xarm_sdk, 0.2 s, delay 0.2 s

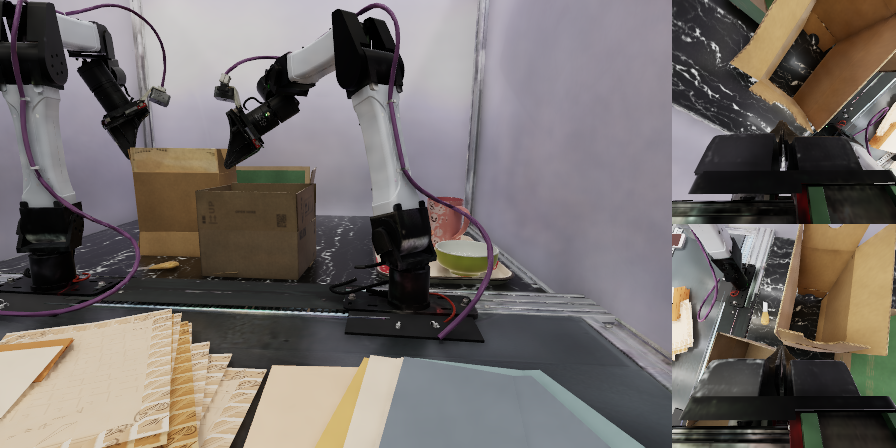R 250 81 218, -24 82 -53, 97 24 -7, 0. L 274 329 237, 25 -41 -88, -77 -63 8, 0. Camera -557 -257 250, 97 12 -20, 12 -99 0
right.set_servo_cartesian([249.8, 80.9, 218.0, -172.2, -58.0, 97.3])
right.set_gripper_position(0)
left.set_servo_cartesian([273.6, 329.0, 237.2, 174.7, -28.3, -48.1])
left.set_gripper_position(0)

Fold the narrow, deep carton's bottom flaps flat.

right.set_servo_cartesian([267.6, 77.8, 237.3, -177.4, -58.0, 98.6])
left.set_servo_cartesian([261.5, 333.8, 245.1, 177.4, -26.4, -47.3])
